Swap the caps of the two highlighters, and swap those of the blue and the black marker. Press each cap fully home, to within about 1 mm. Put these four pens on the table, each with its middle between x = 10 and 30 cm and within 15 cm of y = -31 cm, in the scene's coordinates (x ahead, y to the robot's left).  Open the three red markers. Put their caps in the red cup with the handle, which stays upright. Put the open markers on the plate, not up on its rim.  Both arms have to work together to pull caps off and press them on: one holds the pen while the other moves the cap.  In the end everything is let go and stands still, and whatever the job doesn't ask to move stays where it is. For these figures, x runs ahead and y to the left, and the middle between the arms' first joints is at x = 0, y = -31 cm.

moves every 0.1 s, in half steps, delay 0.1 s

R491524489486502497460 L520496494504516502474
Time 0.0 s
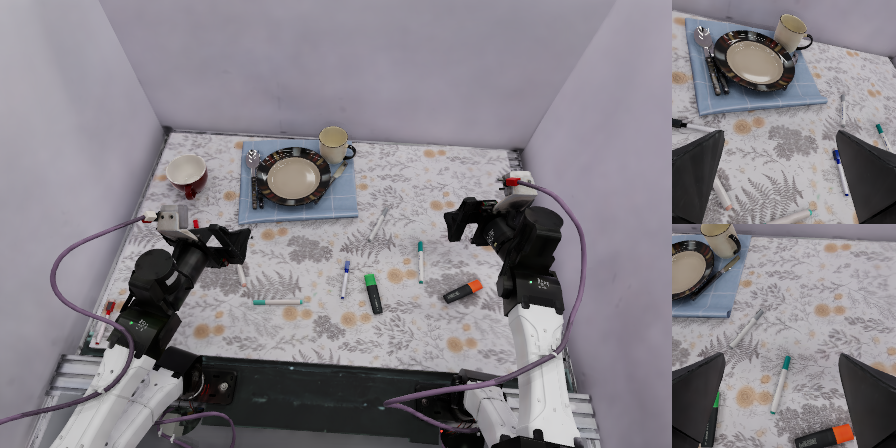C558 R571669365482530594598514515091 L445673357530510595589462476091

R482550479469506492460 L541492489510532503474
R455584459445506486468 L575486478521560508482
R436604447428506481494 L596480471529582512500
R423606442422506480500 L606474468535592513500
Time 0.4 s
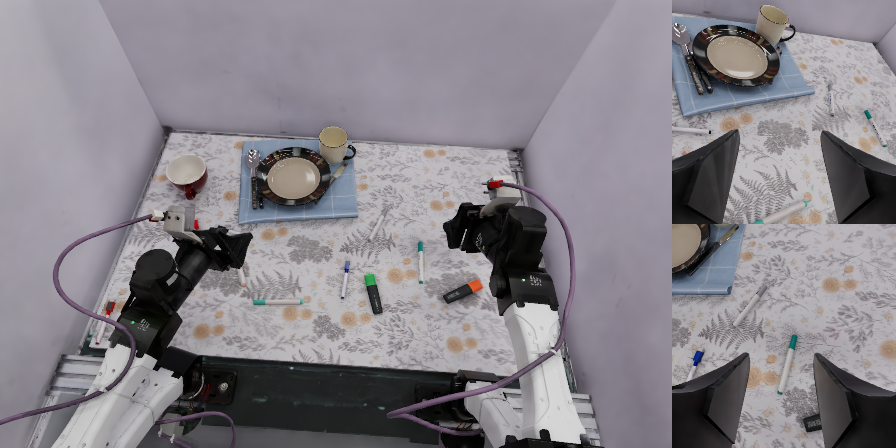C558 R560681360481554582598512516047 L454674355551508585582466454066

R423604438420508480500 L610472466539594513500
R425604438420510480500 L607474460539596513500
R423598438422510480500 L603478458539594513500
R425596442424510480500 L599478456539594511500
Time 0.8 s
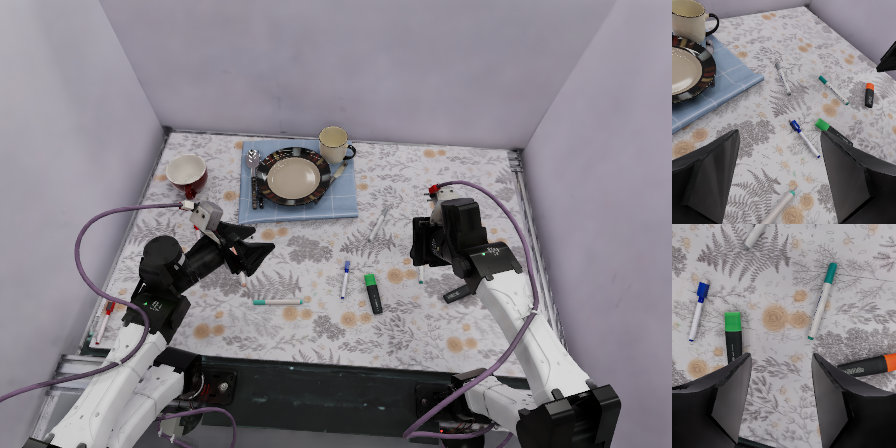C558 R546697352485581556598508516047 L467675352579506561560473425066

R425594444424508478500 L599472454539594511500
R424596448426506480500 L597456458545592507500
R420598452428504479500 L597446462548592504500
R435590459438504483500 L582448468544580501500
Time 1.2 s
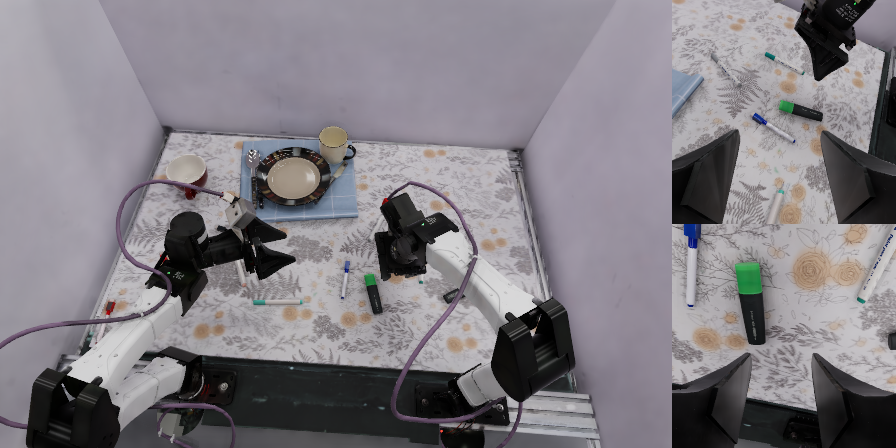C558 R533714346495598521599501515047 L481678349597509524525481405066

R447578464449504486500 L570458473536568501500
R470550472467506492500 L548466476526550498500
R480528479482504497500 L533474479518536499500
R487506485492504501500 L517480483512524499500
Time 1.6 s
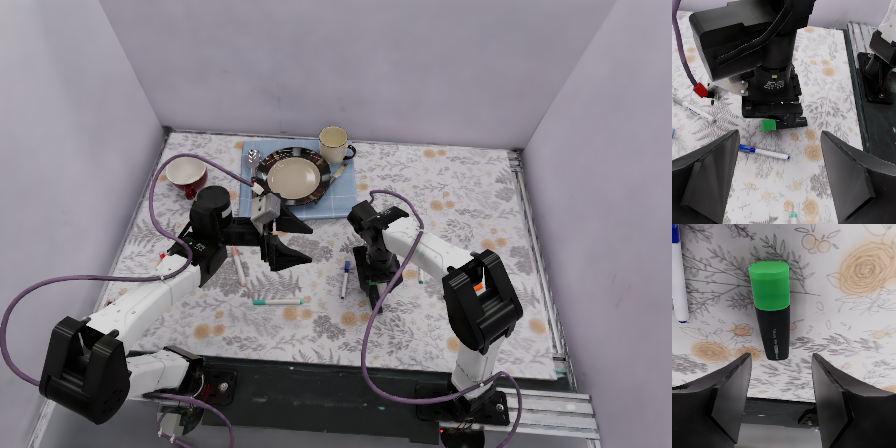C558 R527727343502600501599498515047 L490675348600508498499494400066

R489498489494504502500 L509482485508516499500
R493496486494502500500 L505482488506510498500
R495496486494502500500 L505484488506508498500
R495496486494502500500 L505484490504508498500
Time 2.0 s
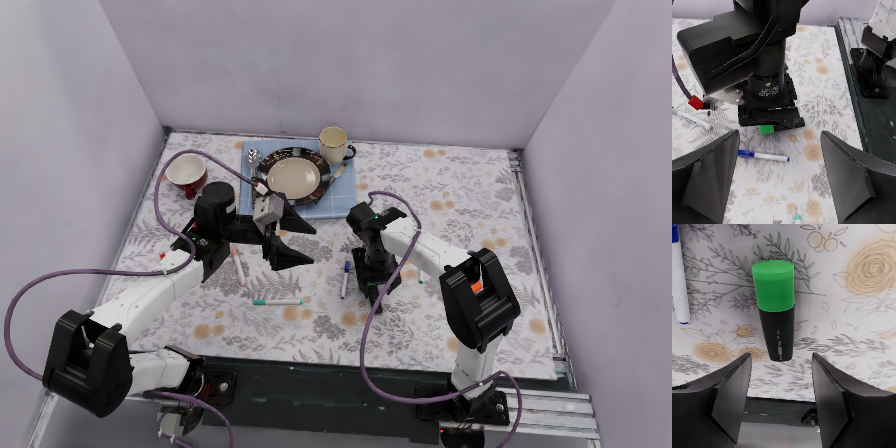C558 R527727343502600501599498514047 L490674347600508496496495400066

R495496486494502500500 L505484490504508498500
R495498488 L503484492504506498500
R497498492 L502486496
R500498496 L502492498
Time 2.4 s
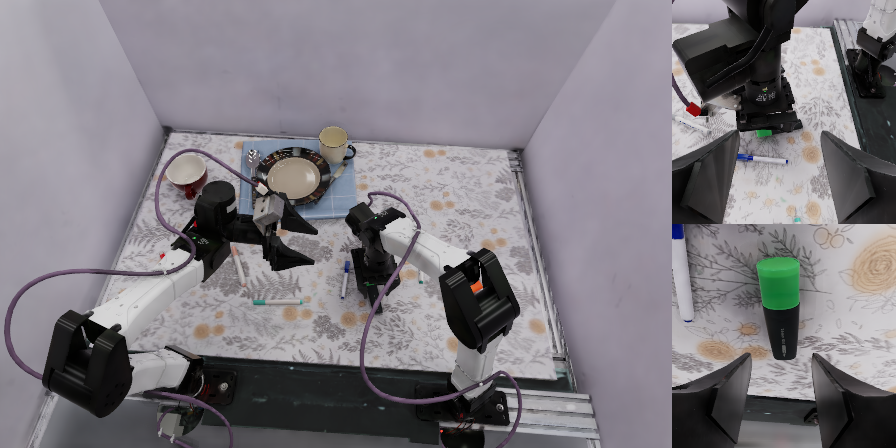C558 R526727342501600500599499514047 L491673346599507493493497400066

hold
hold
hold
hold
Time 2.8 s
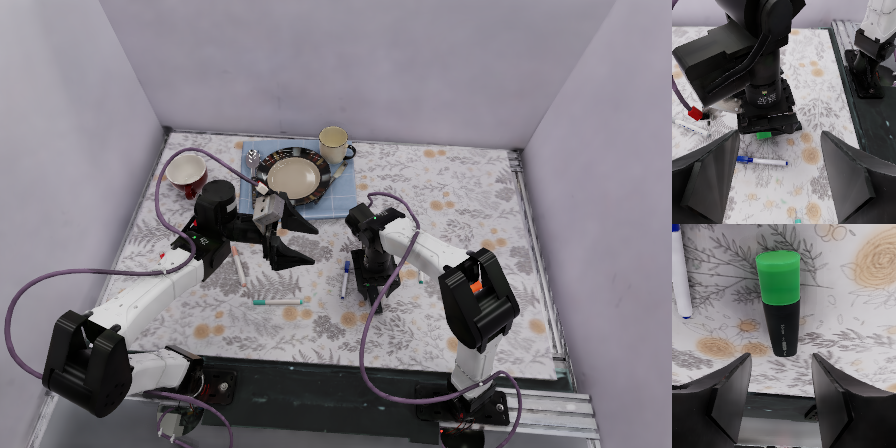C558 R526727341501600499599499513047 L491672346599507493493497400066

hold
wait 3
R502528502500494500500
R502554502500488500500
R502562502500490500500
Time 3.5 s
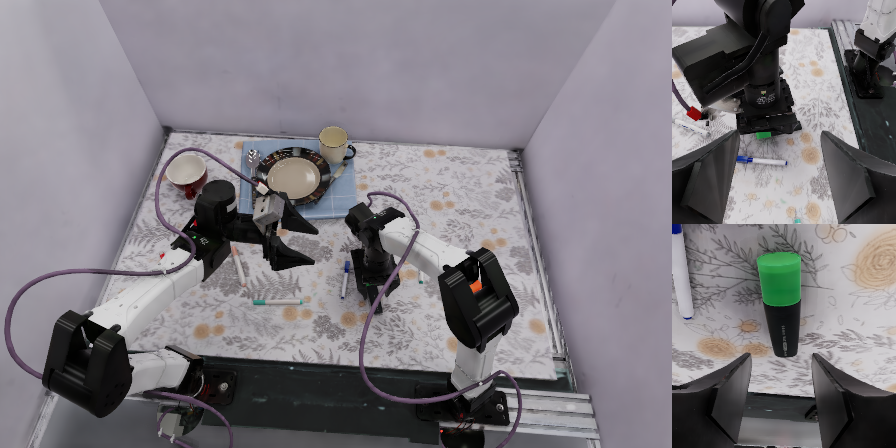C558 R526728342502600498599499514047 L491673346599507493493497400066

R504560500502490500500
R500538502504494500500
R498520504506494502500
R498512504504494502500
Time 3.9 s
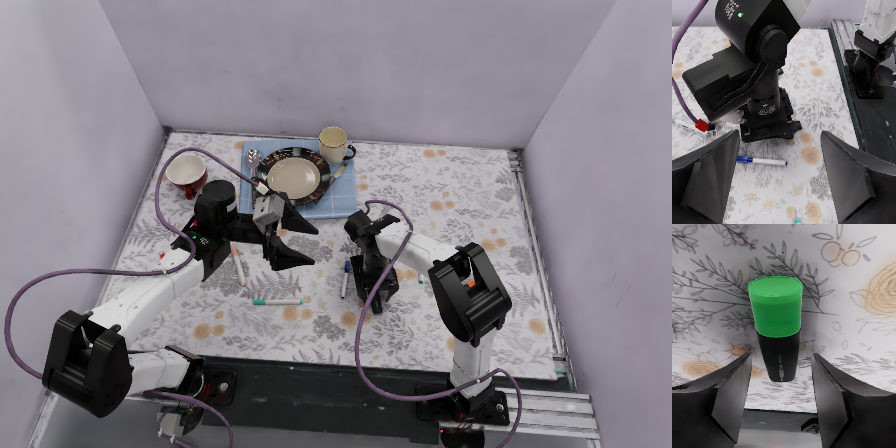C558 R526734342502600497599498516047 L491673346599507493493497400066

R502512500
R504512496
R504512496
R504510496
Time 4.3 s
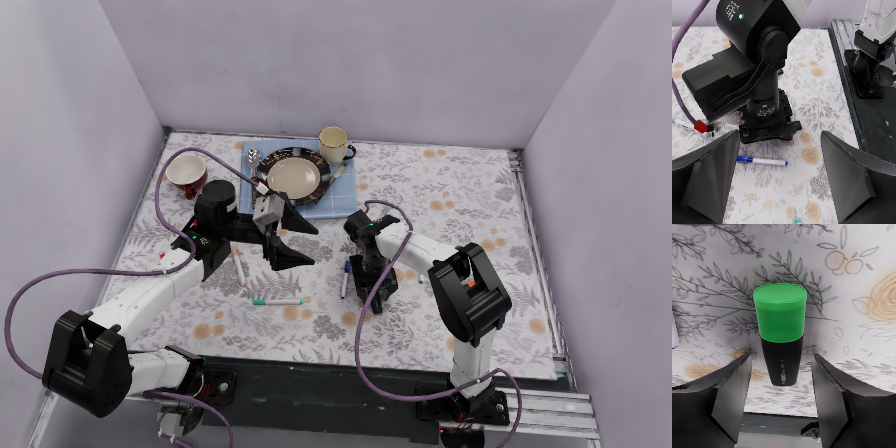C558 R526735342501600498598499517047 L491673346599507493493497400066

R502506498
R502506496
R502506496
R502506496
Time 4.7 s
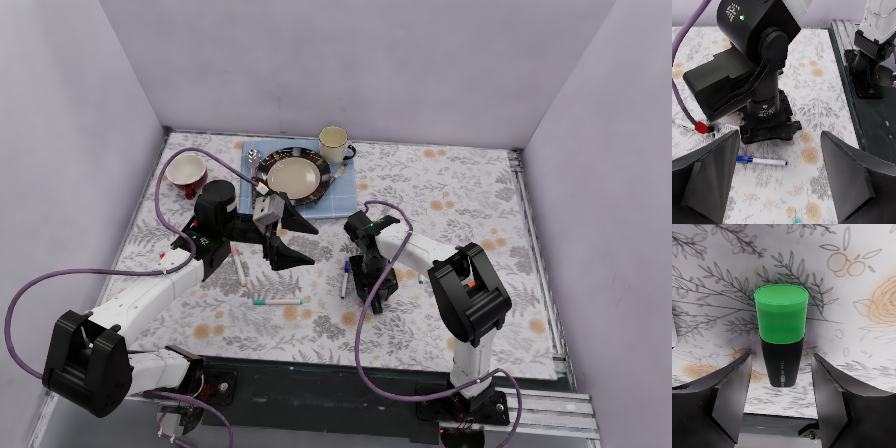C558 R526735342501600498598499518047 L491672346599507493493497400066

R502506496
R502506496
R502506496
R502506496
R502506496
R502506496
R502506496500500500460
R502506496500500500460
R502506496500500498465
R502506498500502498476
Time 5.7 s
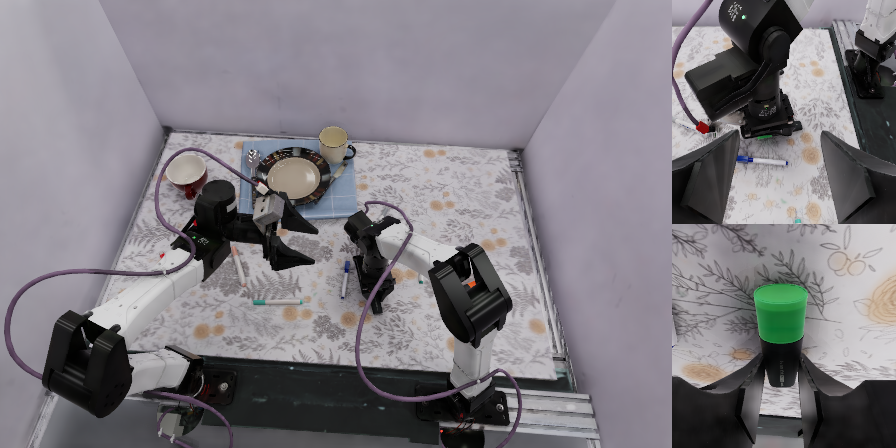C558 R526735342501600499598499519025 L491672346599507493493497400066

R502506498500502498476
R502506498500502498475
R502482498
R502458498
R488430505515484519490
R473402514533468538490
R459386521548458554490
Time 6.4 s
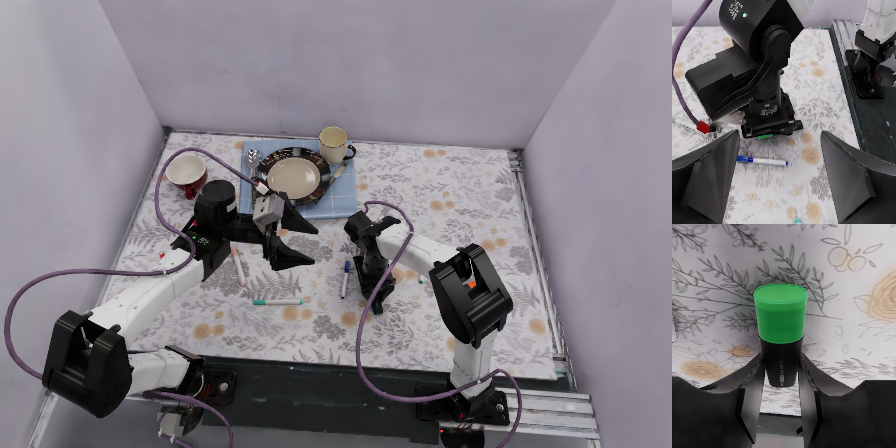C558 R526732341498600501597502523025 L491672346599507493493497400066

R450386526557456564490
R446400528557456566490
R444412526555454564490
R442410529557454564490
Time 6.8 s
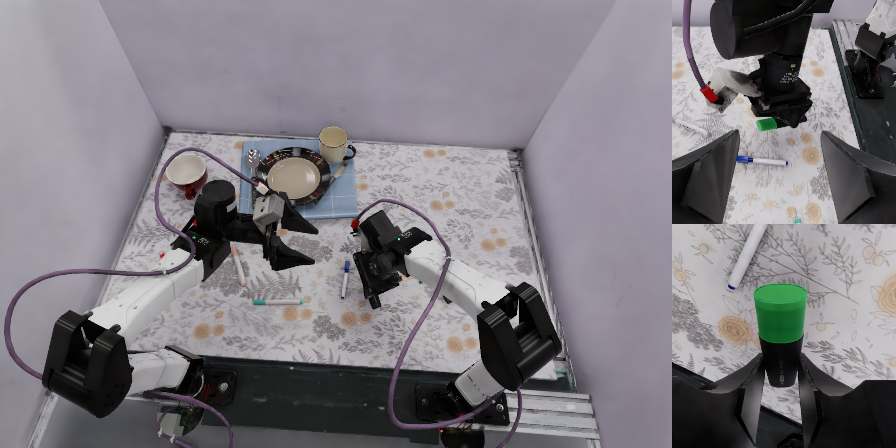C558 R521719340465591522585522548025 L491672346599507493493497400066

R438402533559454568490
R436394533561454570490
R434388531564452571490
R434384527566452571490
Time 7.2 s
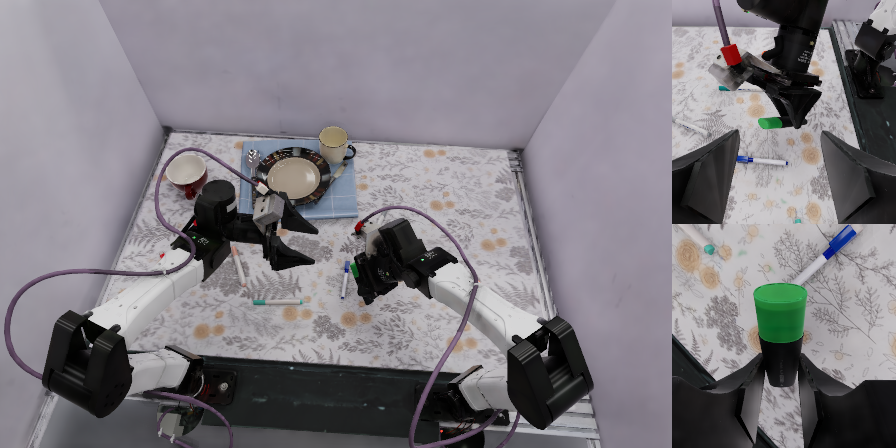C558 R515711341436571530566531568025 L491672346599507493493497400066

R436380525566452571490
R438374523570450571490
R440368523574450571490
R443364518576450570490
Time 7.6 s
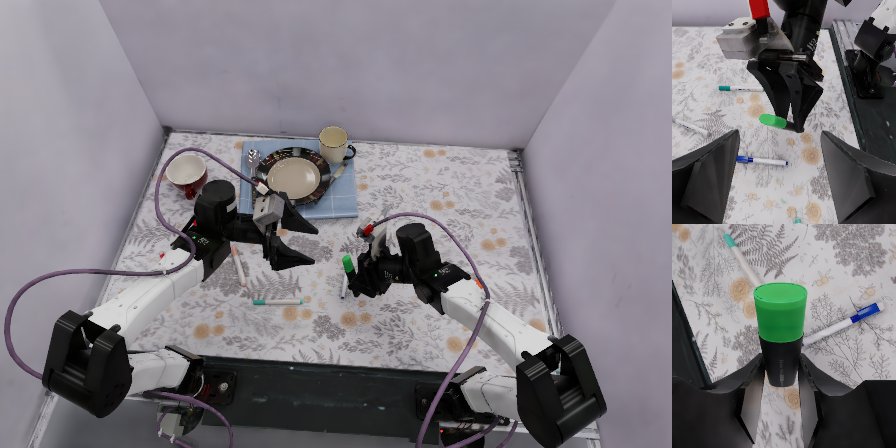C558 R508704342416546529546530584025 L491672346599507493493497400066

R449360514578452570490
R455376511569456565490
R462396507559460558490
R472416504546468545490
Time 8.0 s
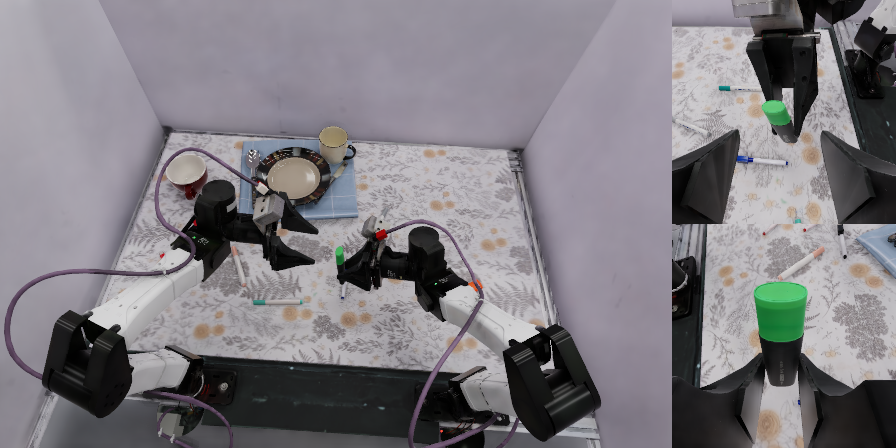C558 R501695344403514520522517596025 L491672346599507493493497400066

R480426502539474537490
R490432501532482528490
R496446502524488520490
R500456504517492515490 L522500502500498500500
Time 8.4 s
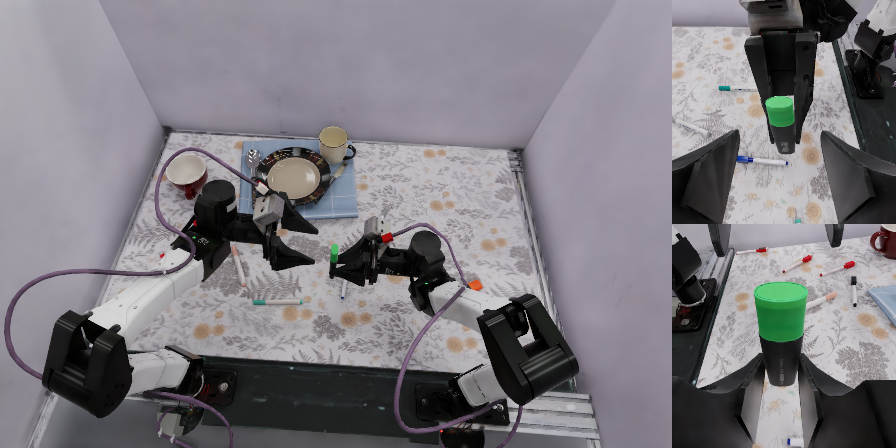C558 R498690344401499510510508599025 L491672346599507493493497400066

R502464506513496509490 L544500505502496500500
R505470508509498507490 L558502502
R507472510506500506490 L562508503500498500500
R507474510506500506490 L549510508
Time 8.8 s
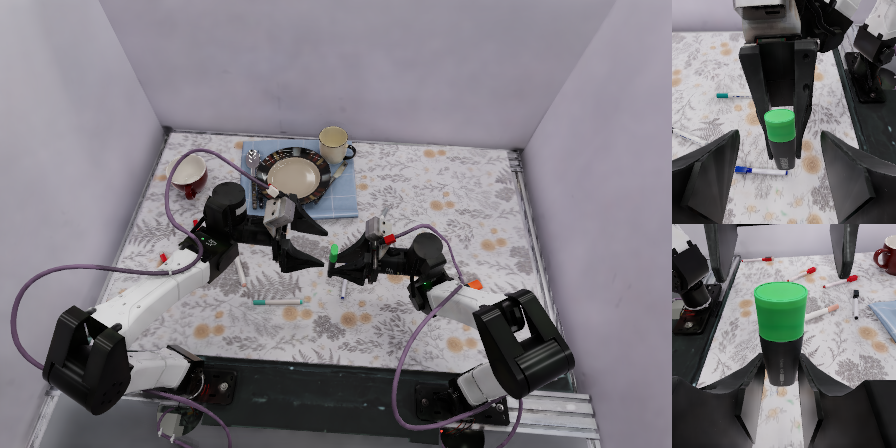C558 R498688343400496508508505600025 L499673344599508491491498400066

R507476512506502504490 L539508509496496500500
R505478510506502504490 L525504510
R501482508 L517502509
R498482506 L511504509
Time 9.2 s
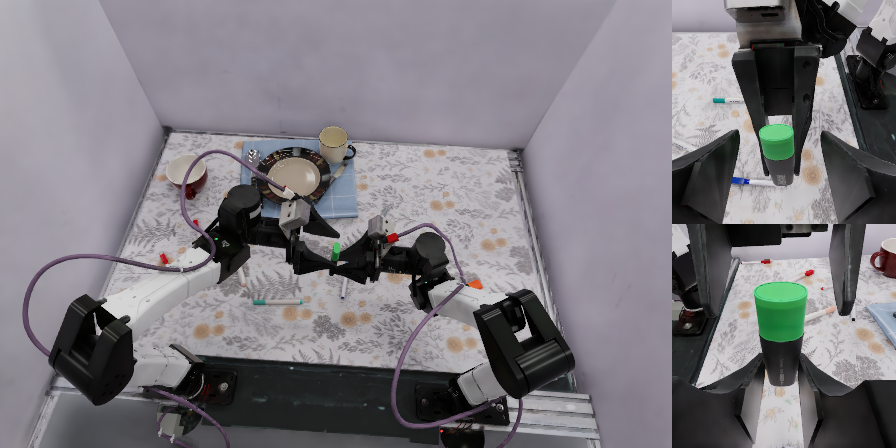C558 R499688344400496508508505600025 L503673344599508492492498400066

R498482504 L507504508
R498488504 L506504506
R500492502 L506504506
R500496500 L506504506
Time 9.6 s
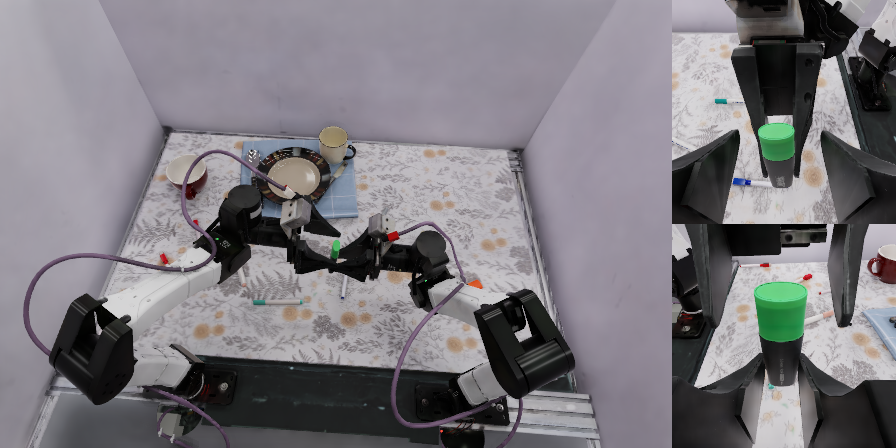C558 R498686345400495508508503600025 L503673345599508493493498400066

L504504504
L502502502
hold
hold
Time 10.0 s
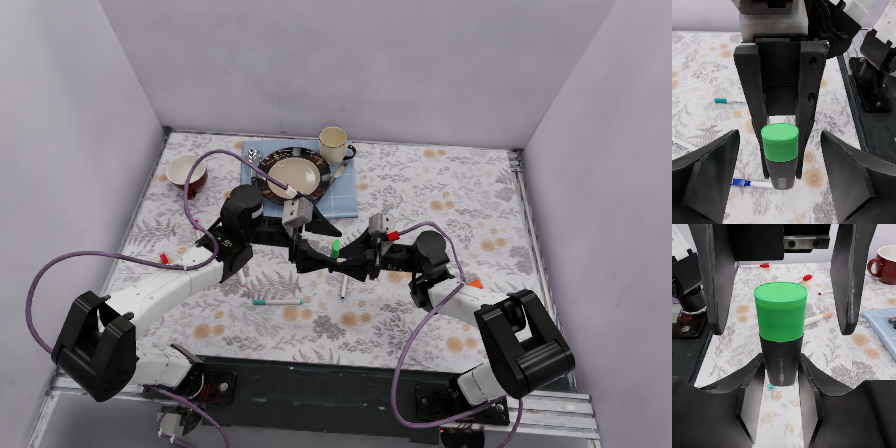C558 R498686345401494508508503600025 L503673345599508493493497400066

hold
hold
hold
L500502500500502500460
L500502500500502500460
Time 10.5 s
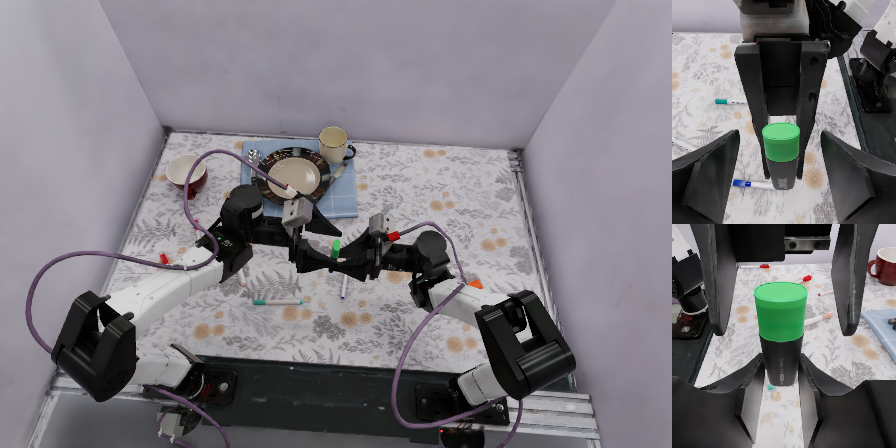C558 R499686345401494508508503600025 L504673345599508493493497400041

L500502500500502500460
L500500500500500500472
L500500502500500500474
L500500502500500500475
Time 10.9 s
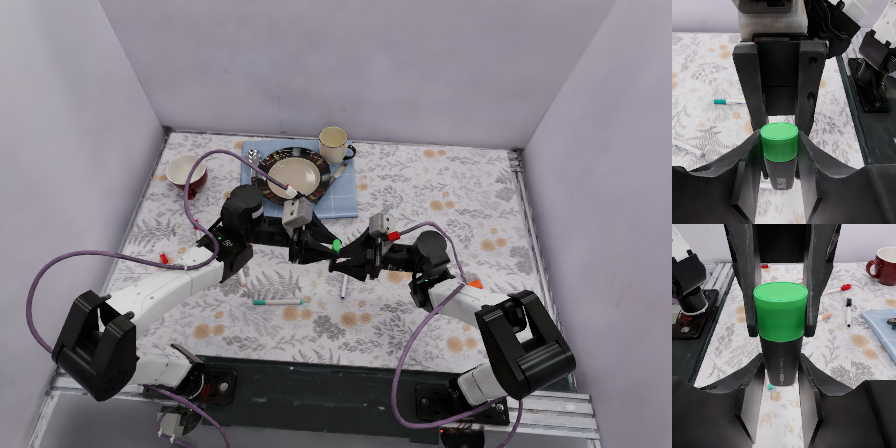C558 R499686345401494509508503600025 L504673345599508493493497400026

L500500502500500500475
R500520496490498497490 L502480502510500495490
R501538492481496493490 L502458504517502489490
R501554490475496490490 L504440504525502484490
R501568486467496486490 L506422504531502480490
R501580484463494485490 L506412506534502477490
R503590482459494483490 L506400506540504475490
R503596482454494481490 L508394505542504473490
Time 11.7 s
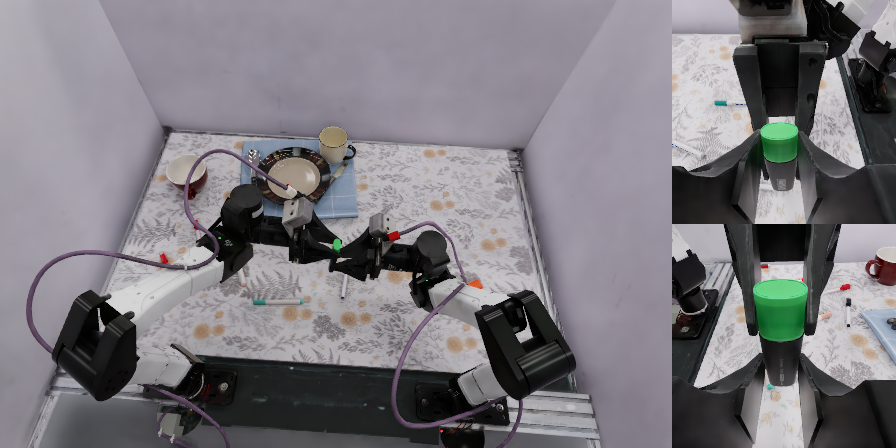C558 R499687345401495509509504600025 L504672346600506493493499400026

R502598480454494481490 L506396504542504473490
R519586481462498479490 L482452497521502490490
R533582479466502477490 L459496493507502508490
R546592476459508461490 L439534491498498528490
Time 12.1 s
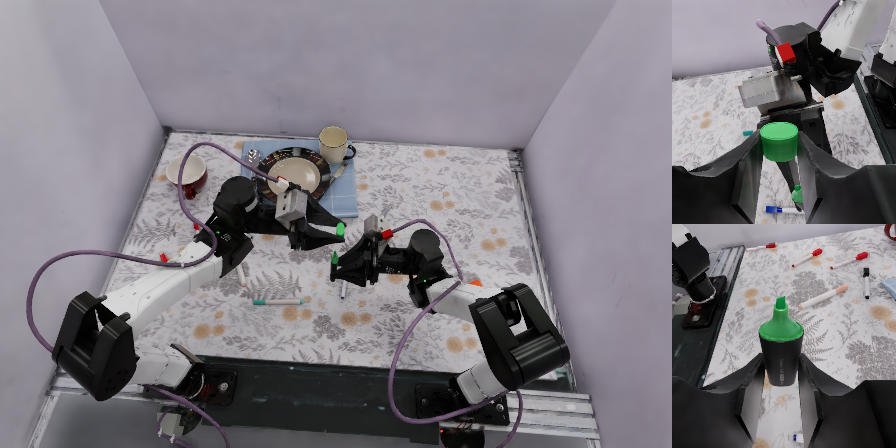C558 R500698344400506508509521597025 L504661347600500492492515401026

R558592473454514449490 L425562488493496545490
R563582479453520439490 L423580490490492557490
R565574489455526433490 L421598488487492565490
R576576500454534425490 L415620496484484577490
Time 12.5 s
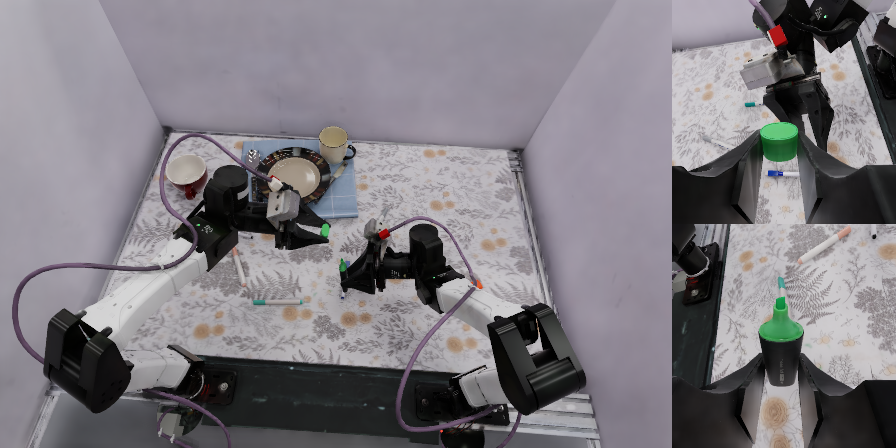C558 R506702343404526513521530593025 L496665348598517496493515401026

R586580499452538417490 L406638505483478588490
R594580499451538411490 L400656510481474596490
R598574499451536409490 L394662508480474600490
R598576497449536410490 L394656504482474600490
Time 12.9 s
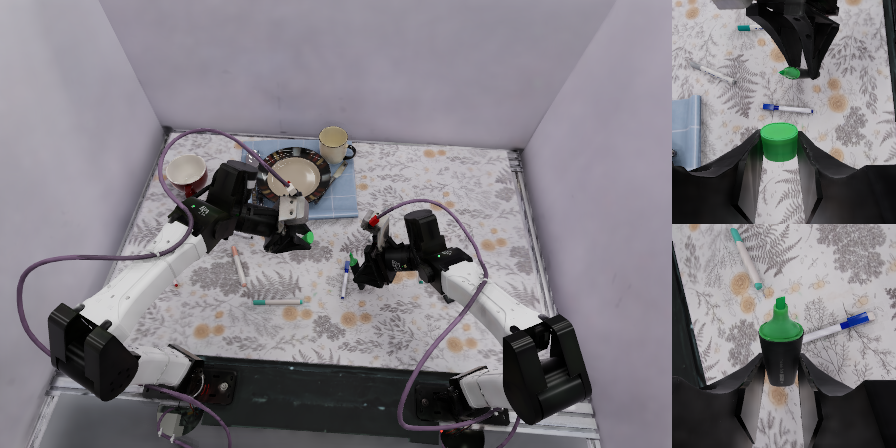C558 R517707348426563523551531580025 L484685353581558506502506400026

R598582491445536410490 L396646502486478599490
R593580483445536412490 L402638499485478597490
R587574481447536412490 L406632499485480595490
R577572482449538416490 L412630499485478591490
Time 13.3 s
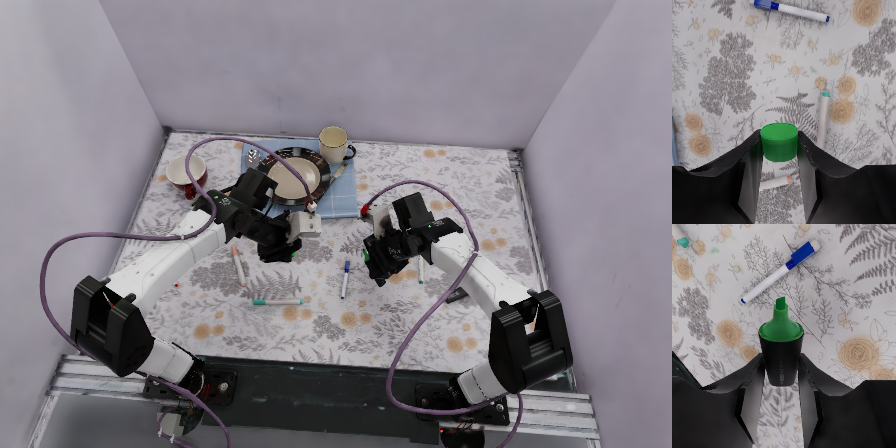C558 R527715352459590517574522564025 L473706355547588507510502401026

R569572485450538418490 L417626496483476590490
R555570484456534429490 L433612491484480579490
R543566485463528437490 L443598486485482569490
R533564479470520452490 L457578489490488549490
